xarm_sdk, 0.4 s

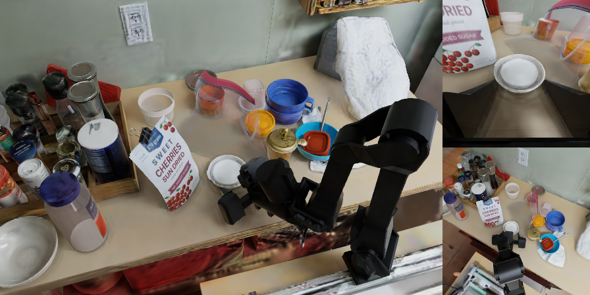R 256 187 13, 80 36 -49, 41 -91 0, 85. Camera -194 347 712, 62 -16 -77, -25 -97 0
arm.set_servo_cartesian([255.7, 187.1, 13.1, 179.4, -61.0, 24.7])
arm.set_gripper_position(840)

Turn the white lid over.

arm.set_servo_cartesian([260.3, 189.6, 14.2, 179.4, -61.2, 24.7])
arm.set_gripper_position(846)
